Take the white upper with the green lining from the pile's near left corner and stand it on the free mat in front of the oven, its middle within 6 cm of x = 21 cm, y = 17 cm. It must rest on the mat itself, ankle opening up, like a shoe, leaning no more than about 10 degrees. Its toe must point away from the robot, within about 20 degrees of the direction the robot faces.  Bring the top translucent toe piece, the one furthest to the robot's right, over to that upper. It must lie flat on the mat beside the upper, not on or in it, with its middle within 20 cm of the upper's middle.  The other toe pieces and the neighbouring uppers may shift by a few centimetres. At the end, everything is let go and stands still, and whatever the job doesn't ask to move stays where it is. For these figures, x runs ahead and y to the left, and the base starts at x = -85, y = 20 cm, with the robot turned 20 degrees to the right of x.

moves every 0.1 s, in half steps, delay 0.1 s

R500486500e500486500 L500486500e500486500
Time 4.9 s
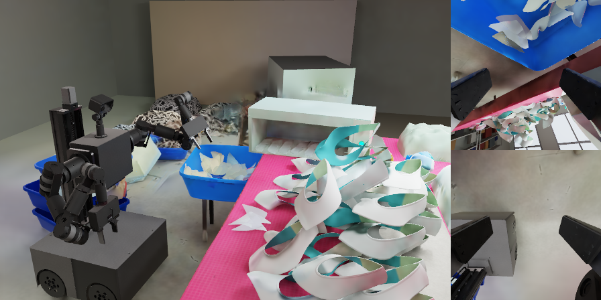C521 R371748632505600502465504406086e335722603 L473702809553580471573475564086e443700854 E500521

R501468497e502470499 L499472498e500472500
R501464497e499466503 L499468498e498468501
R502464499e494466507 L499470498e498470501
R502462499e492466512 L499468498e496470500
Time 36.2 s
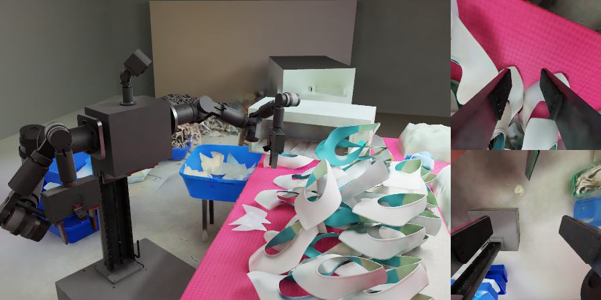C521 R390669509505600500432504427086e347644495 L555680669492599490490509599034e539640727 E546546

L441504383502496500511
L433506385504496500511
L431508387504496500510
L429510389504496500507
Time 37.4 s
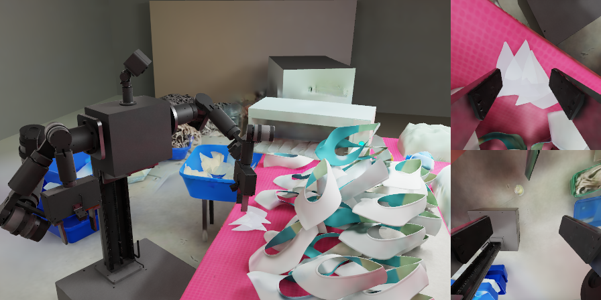C521 R390669509505600500432504427086e347644495 L516694596492600497477501597058e529643660 E546546

L476542453
L493540488
L500524500
L500506500
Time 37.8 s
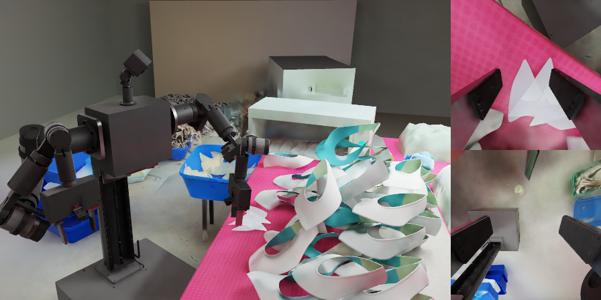C521 R389669509505600500431504427086e347644495 L512703587492600498477501597058e523643653 E546546

hold
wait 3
L506514500502496500500
L512528500502492502500
L506528500
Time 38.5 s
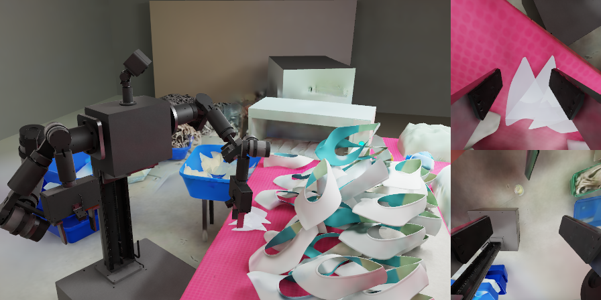C521 R389669509505600500431504427086e347644495 L513705587492600498475500597058e523644653 E546546

L500526500
L500516500
hold
hold
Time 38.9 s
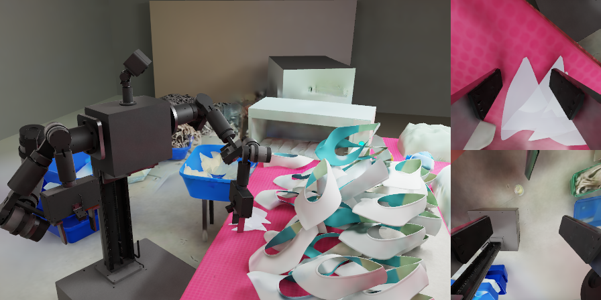C521 R390669509505600500431504427086e347644495 L513710587492600498474500596058e522646654 E546546

hold
L500506500
L500512500
L500508500500500500495
L500502500500500500495
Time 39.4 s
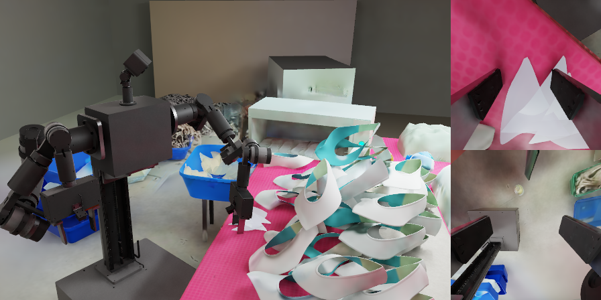C521 R390669509505600500431504427086e347644495 L513711587492600498474500596057e522647654 E546546

L500500500500500500494
L500500500500500500494
L500500500500500500494
L502500500500502500494
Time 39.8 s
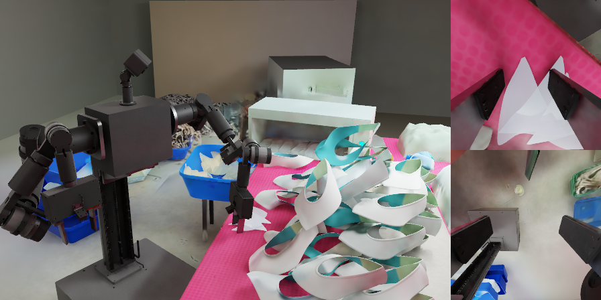C521 R390669509505600500432504427086e347644495 L513711588491600498473499596051e522647654 E546546

L502500498498502500494
L502500498498500498494
L502500498500500498494
L500500498500500500494
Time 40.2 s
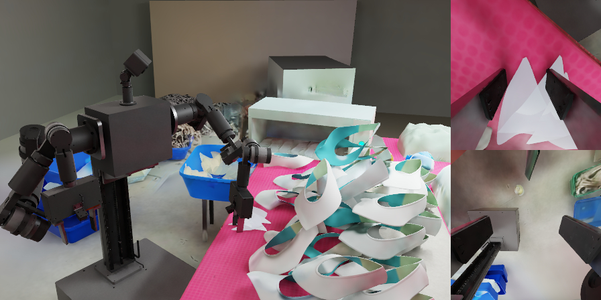C521 R390669509505600500432504427086e347644495 L513711588492600498473499596045e522647655 E546546

L500500498500500500494
L502500498498500500494
L502500498498500500494
L500500498500500500495
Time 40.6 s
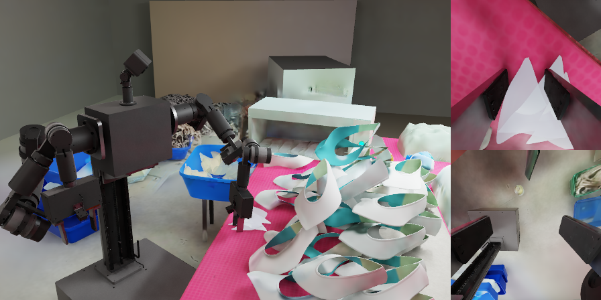C521 R390669509505600500432504427086e347644495 L513711588491600498473499596042e522647655 E546546

L502500498500502500507
hold
hold
hold
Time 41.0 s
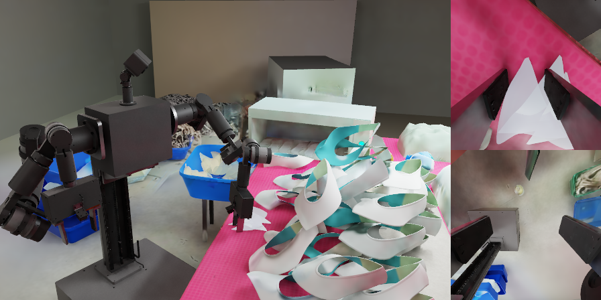C521 R390669509505600500432504427086e347644495 L513711588491600498474499596042e522647654 E546546

hold
L500494498
L500488498
L502468500
L502450504
L509448530
L516452555500504500500
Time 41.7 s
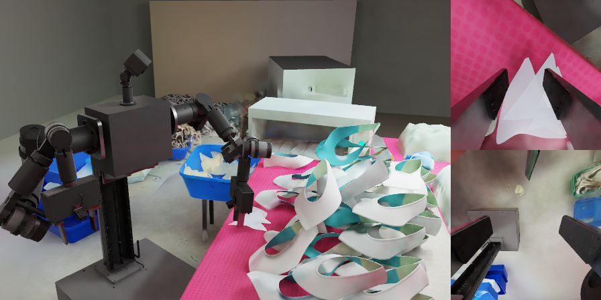C521 R390669509505600500432504427086e347644495 L514704590492600498474500597042e524644655 E546546

L523458575500508500500
L526460587500508500500
L534462596500510500500
L538464600500514500500
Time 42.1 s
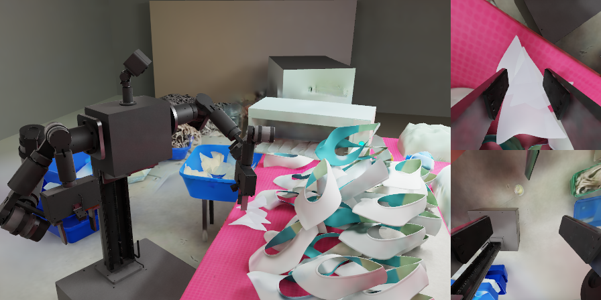C521 R390669509505600500431504427086e347644495 L519694606492600498480500598042e532645667 E546546

L546466606500518500500
L551468612500520502500
L555472614500518502500
L555476616500518500500
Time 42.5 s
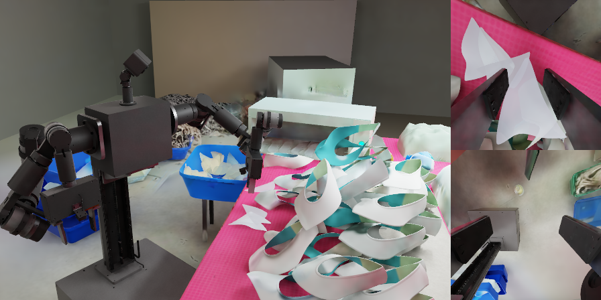C521 R390669509505600500431504427086e347644495 L529687629491600499495500600042e540644686 E546546

L555484616500518500500
L557490616500518502500
L557496616500516502500
L557498616500516500500
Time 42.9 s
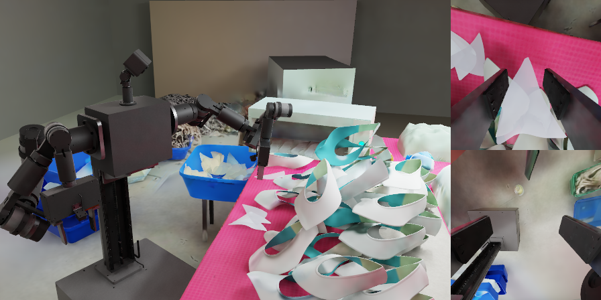C521 R390669509505600500431504427086e347644495 L541684654490599500510501599042e543641710 E546546

L549500620500516500500
L541504622502514500500
L525508623502512500500
L509512626502510502500
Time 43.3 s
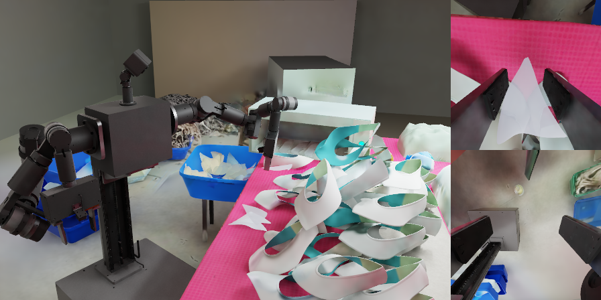C521 R390669509505600500431504427086e347644495 L551684680490599501523501597042e537637735 E546546

L499516630502510502500
L489518632502510502500
L487530620502508502500
L492540608500506502500
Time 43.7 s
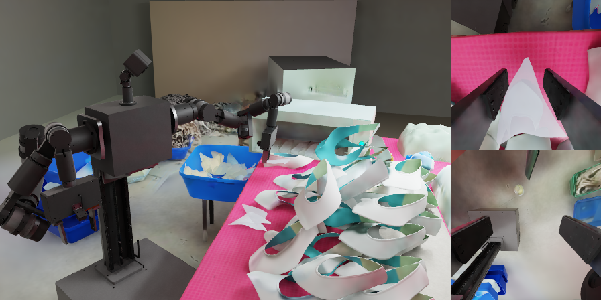C521 R390669509505600500432504427086e347644495 L551687708489599502533502594042e523644750 E546546

L499568574
L502596544
L501580526
L499554514
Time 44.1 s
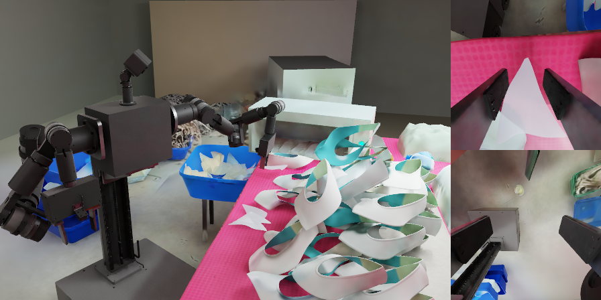C521 R390669509505600500432504427086e347644495 L550703722488599502535502594042e512656754 E546546

L500538506
L500528500
L500514500
hold
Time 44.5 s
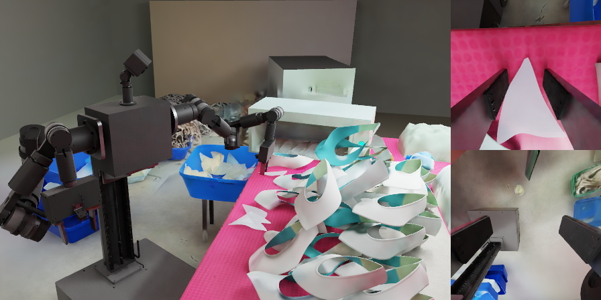C521 R390669509505600500432504427086e347644495 L551710723489599502534502594042e508659755 E546546

hold
hold
L500500500500500500514
L500500500500500500513
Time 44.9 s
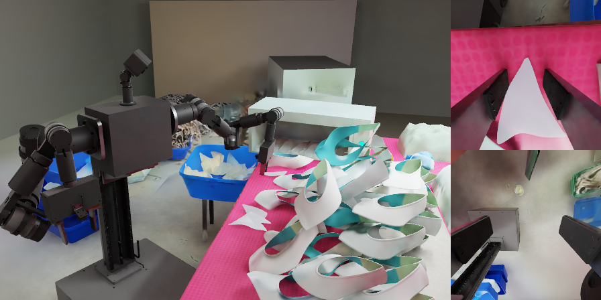C521 R390669509505600500432504427086e347644495 L551710723489599502534502594047e508659755 E546546

hold
hold
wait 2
L500474500
L500448500
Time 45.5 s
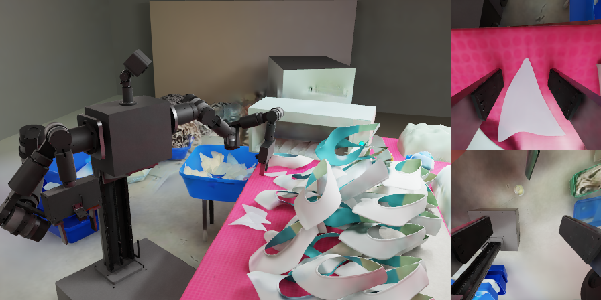C521 R390669509505600500432504427086e347644495 L551710723488599502534502594055e508659755 E546546

L500428500
L498416500
L492408500
L488402499
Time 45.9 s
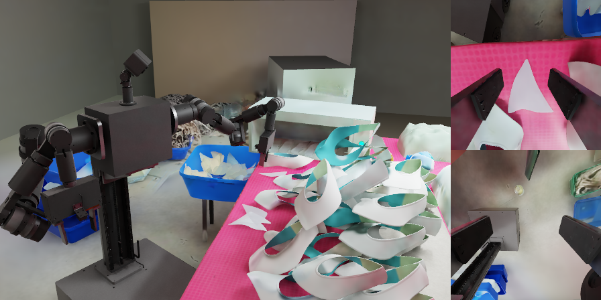C521 R390669509505600500432504427086e347644495 L550694724488599502534502594055e513653755 E546546

L492424500
L494450500e509458512
L496476500e501470512
L498494500
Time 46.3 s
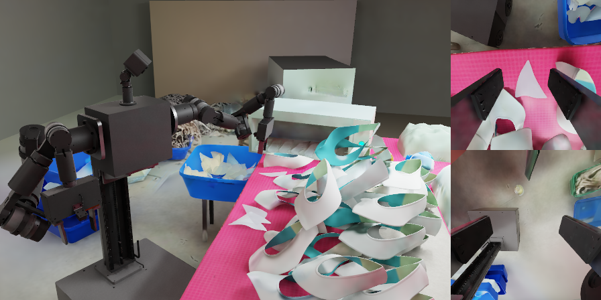C521 R390669509505600500432504427086e347644495 L548680723489599502534502594055e518645755 E546546

hold
hold
hold
hold
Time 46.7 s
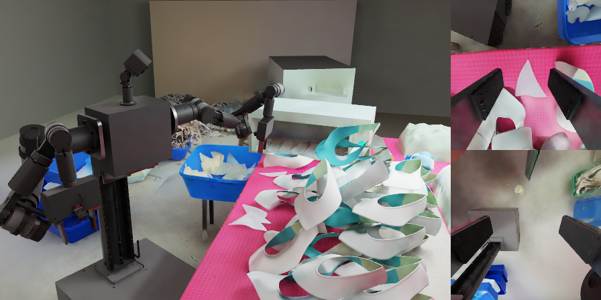C521 R390669509505600500432504427086e347644495 L548679723489599502534502594055e518644756 E546546

hold
hold
hold
hold
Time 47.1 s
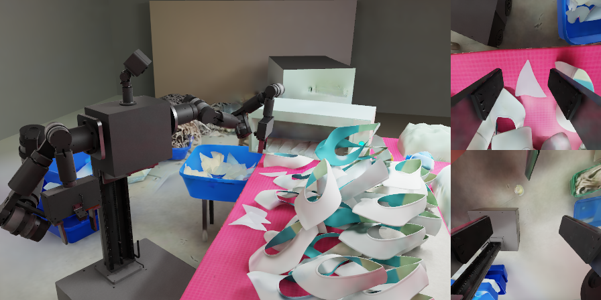C521 R390669509505600500432504427086e347644495 L548679723489599502534502594055e518644756 E546546

hold
hold
hold
hold
